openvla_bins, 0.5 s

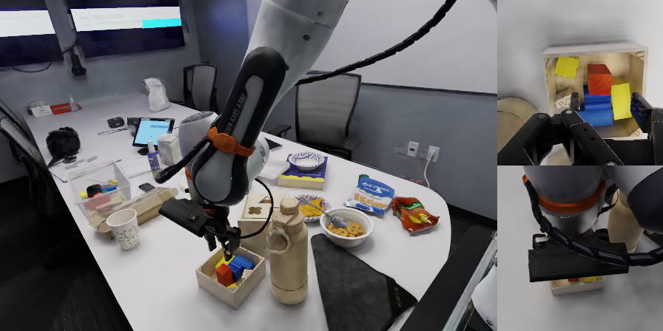R -70 214 686, 9 90 43, -75 -23 62, 54. Camera 607, -8 -90 -44

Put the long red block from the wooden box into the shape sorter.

128 161 148 128 127 128 159
